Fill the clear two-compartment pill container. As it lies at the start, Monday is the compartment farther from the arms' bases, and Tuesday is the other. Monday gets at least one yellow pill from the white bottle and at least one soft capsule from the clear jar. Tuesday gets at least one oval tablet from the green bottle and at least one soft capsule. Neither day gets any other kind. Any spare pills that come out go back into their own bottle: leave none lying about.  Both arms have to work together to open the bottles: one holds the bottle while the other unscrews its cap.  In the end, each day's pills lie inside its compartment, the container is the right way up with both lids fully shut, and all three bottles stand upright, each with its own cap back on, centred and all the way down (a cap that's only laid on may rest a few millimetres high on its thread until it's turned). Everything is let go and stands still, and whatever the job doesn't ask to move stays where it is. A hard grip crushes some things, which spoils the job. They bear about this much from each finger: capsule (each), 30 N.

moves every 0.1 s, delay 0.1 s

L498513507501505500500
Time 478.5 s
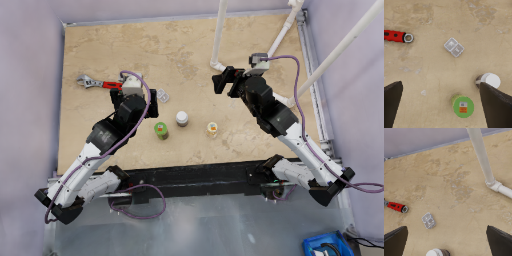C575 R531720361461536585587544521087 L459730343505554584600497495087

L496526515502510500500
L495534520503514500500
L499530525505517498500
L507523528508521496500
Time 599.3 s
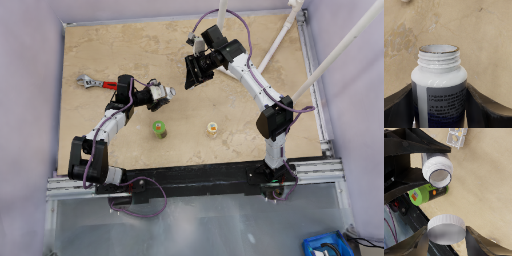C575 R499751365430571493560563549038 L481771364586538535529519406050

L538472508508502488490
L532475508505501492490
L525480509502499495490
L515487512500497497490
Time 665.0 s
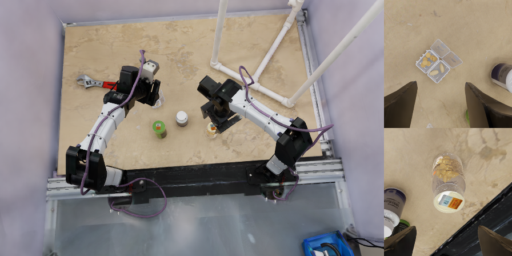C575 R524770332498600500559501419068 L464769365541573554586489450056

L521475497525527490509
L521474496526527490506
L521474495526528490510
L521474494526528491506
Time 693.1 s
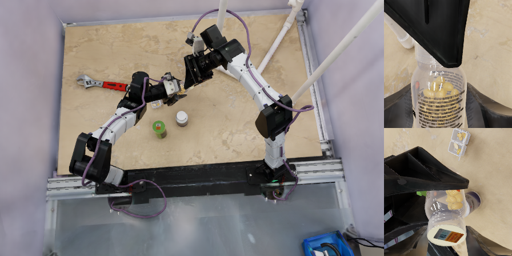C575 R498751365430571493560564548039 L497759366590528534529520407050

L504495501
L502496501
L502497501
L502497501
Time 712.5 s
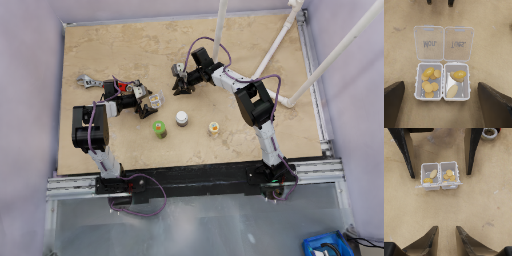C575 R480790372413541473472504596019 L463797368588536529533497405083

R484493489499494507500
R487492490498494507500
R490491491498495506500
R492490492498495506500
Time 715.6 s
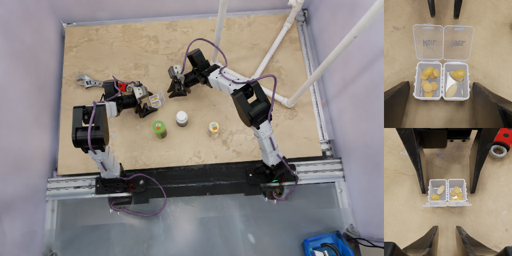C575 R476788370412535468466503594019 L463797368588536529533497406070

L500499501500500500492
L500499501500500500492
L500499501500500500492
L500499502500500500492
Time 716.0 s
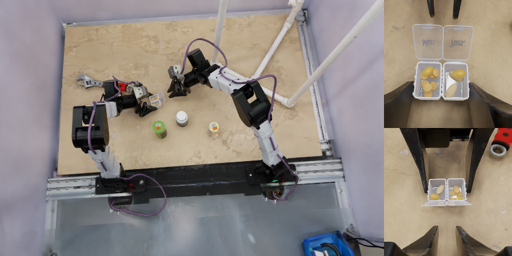C575 R476788370412536468467503594019 L463797367588537529533497406058

L500499502501500500492
L500498502501500500492
L500499502501500500495
L500499502501500500495
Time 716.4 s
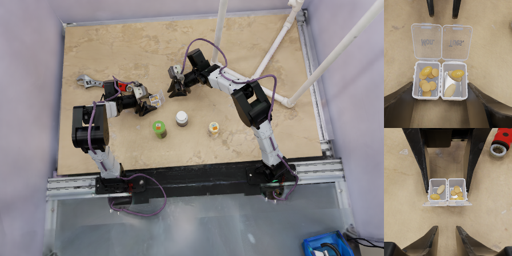C575 R476788370412536468467503594019 L463797367588537529533497406055

R489501497 L500499502501500500506
R479503494500499500500 L500499502
R469501490 L500499502
R463498491 L500499502
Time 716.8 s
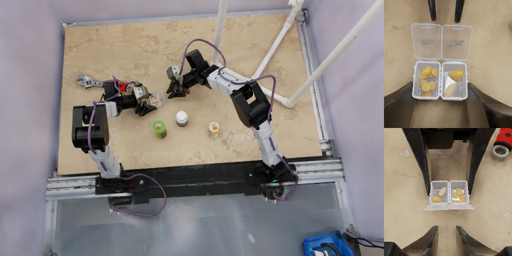C575 R474789368413536467466504594019 L463797367588537529533497406055

R470498498 L500499502
R473502502 L500499502
R477508503 L500499502
R477511503 L500499502
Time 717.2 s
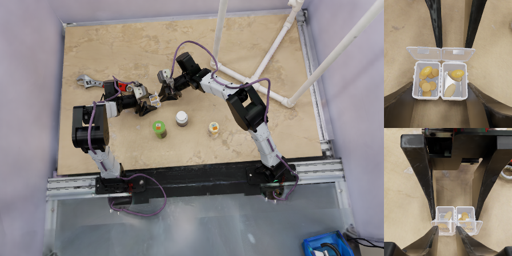C575 R467786364413536466465503594019 L463797367588537529533497405055

R479513502
R481514503
R483514504
R485514504
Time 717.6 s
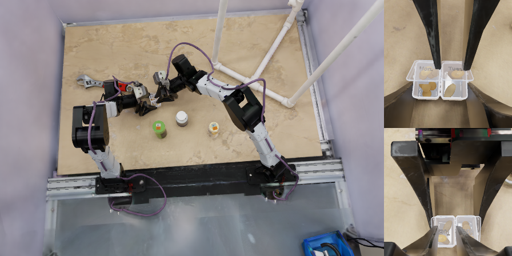C575 R462788363413536467465503594019 L463797368588536529533497405055

R487515504
R489516504
R490517504
R491517503
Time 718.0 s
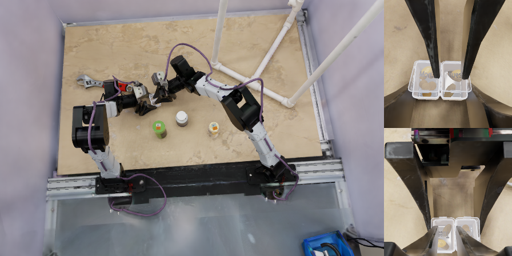C575 R461789363413536467466503594019 L463797368588537530533498406055

R492516503
R492516503
R493516502
R493516502
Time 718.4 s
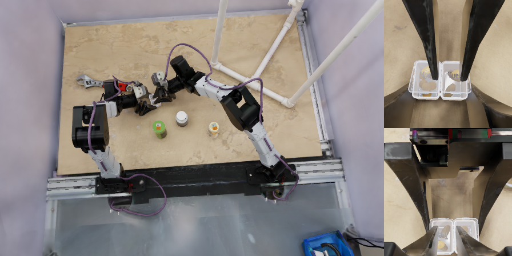C575 R461789363412535467466502594019 L463797368588537530533498406055

R493516502
R494515502
R497512501
R500507501
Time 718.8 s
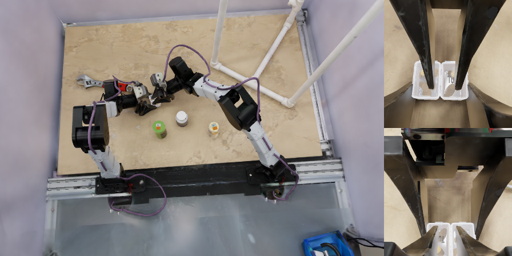C575 R459792364412534467465501594019 L463797368588537530533497406055

R502507500
R503506500
R503506500
R503506500
R503506500
R503506500
R503506499
R502505499
R502505499
R502495499 L501499499500501499490
R502484499
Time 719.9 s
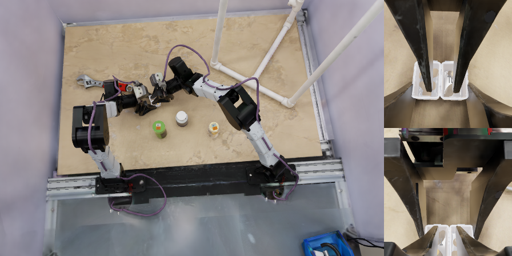C575 R458792364412534467465500594019 L463797368588537530533497406055

R502474499
R502464500
R505454501
R508445503
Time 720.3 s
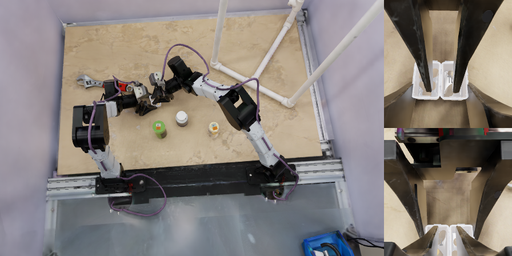C575 R459791364413537467466505594019 L464797367589536529532497405055

R519440507502500503508 L498500501
R527436512504499506508 L496501502
R535435517506498509530 L496502502500498502528
R540436520508497511525 L496504501500498502528
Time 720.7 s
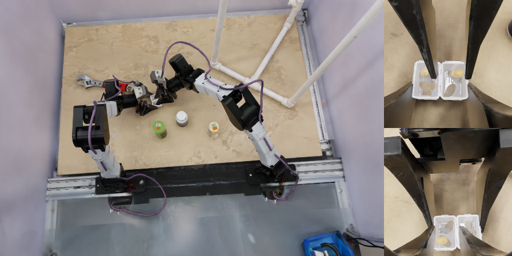C575 R464789364416542467469512594029 L464796368590534528530497405057

R528441512508495512517 L497504500499498502523
R514448500507493512500 L497504500499498502500
R501453493506492512500 L487500496499498502500
R495453490506492513500 L476495493
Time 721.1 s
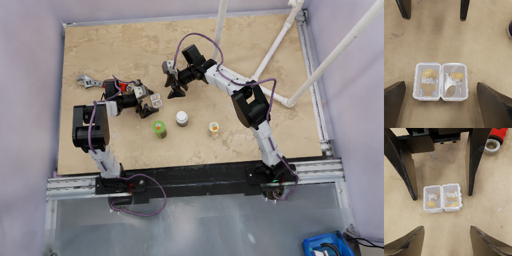C575 R475786371415544471473511596050 L464796368590534528530497405081

R494451492506493514500 L470487490
R493450493507493514500 L472478490
R493452494507493513500 L480475488
R493459497507495512500 L488477486500503499500
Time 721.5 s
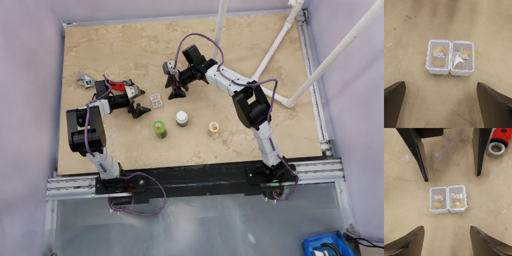C575 R475782370415542469470510595050 L455793367587537532535498406081

R494471498505496509500 L492482485498503498500
R496485500502498505500 L495485486498503498500
R499498500 L496485489498502497500
R500504500 L496485490499502497500
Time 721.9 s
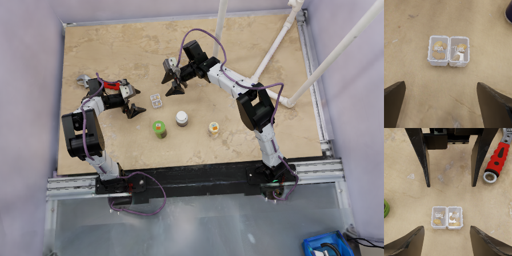C575 R473772369412535467465502594050 L451789365587538530533499406081

R500505501 L497485491499502497500
R500505501 L497484492500501497500
R500505501 L497484493
R500505501 L498486494
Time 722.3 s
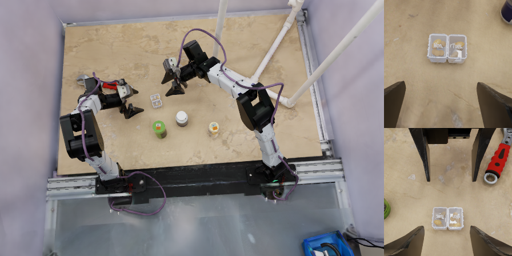C575 R473772369412535467465502594050 L449787364588538530533498405081

R500505501 L500488495
R500505501 L501491496
R500505501 L502492496
R500505501 L502492497
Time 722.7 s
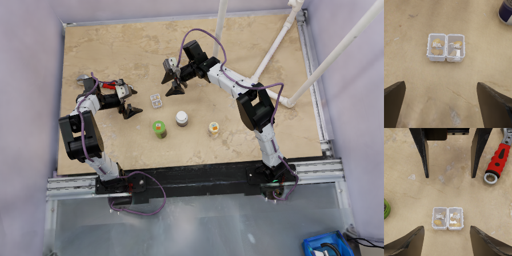C575 R473772369412535467465502594050 L449786364588538529532498405081

R500505501 L502491497
R500504501 L501492498
R500504501 L501494499
R500504501 L500497500
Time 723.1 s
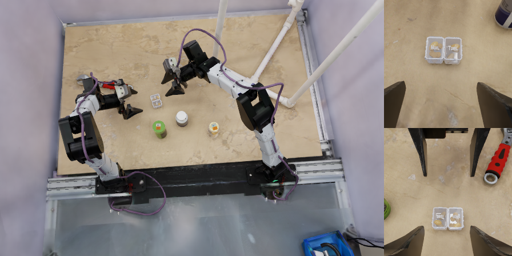C575 R473772368412535467465502594050 L449784363589536529532498405081

R500504502
R500502502
R500501501
hold
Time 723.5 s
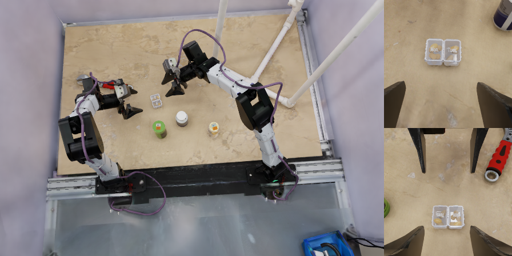C575 R473774369413535467466503594050 L449783363589535529532498405081

R500498501
R500497501
R500497500
hold
hold
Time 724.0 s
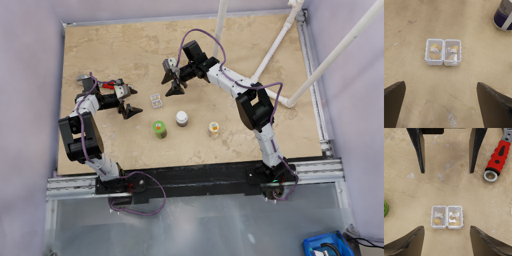C575 R473773369412536467466503594050 L449783363589535529532498405081

hold
hold
hold
hold
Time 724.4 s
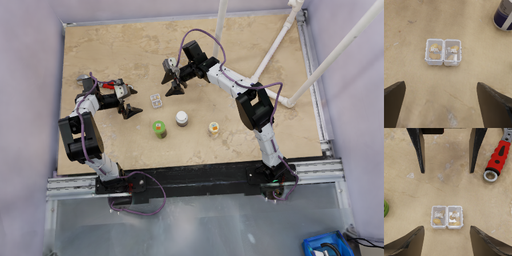C575 R473773369412536467466503594050 L449783363589535529532498405081

hold
hold
hold
hold
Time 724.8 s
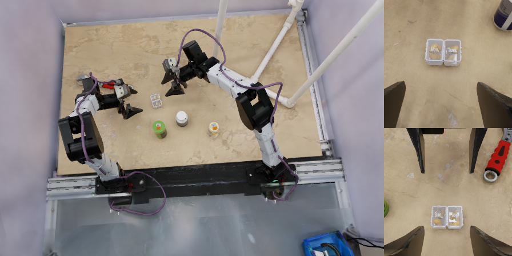C575 R473773369412536467466503594050 L449783363589535529532498405081

hold
hold
hold
hold
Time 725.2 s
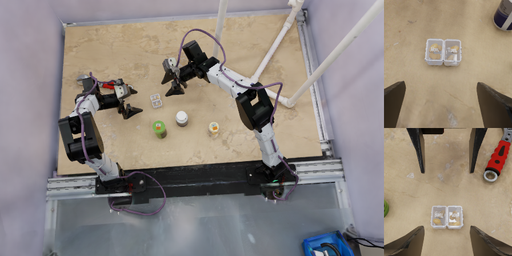C575 R473773369412536467466503594050 L449783363589535529532498405081

done
